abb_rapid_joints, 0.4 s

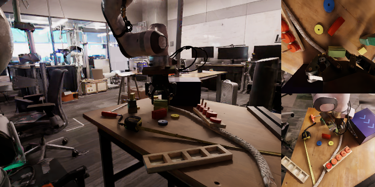R joints 28 36 -9 -96 3 132 -16, 642 233 34, -1 0 -100, -56 83 0, 64. Camera 64 -311 258, 63 75 -22, 76 -65 -3
MoveAbsJ [28.1,35.8,-9.0,-95.8,3.4,131.6,-15.6], vmax, fine, tool0;
g_MoveTo 64.2;

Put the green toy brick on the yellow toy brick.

MoveAbsJ [28.0,35.9,-8.9,-96.0,3.5,132.3,-15.7], vmax, fine, tool0;
g_MoveTo 23.5;
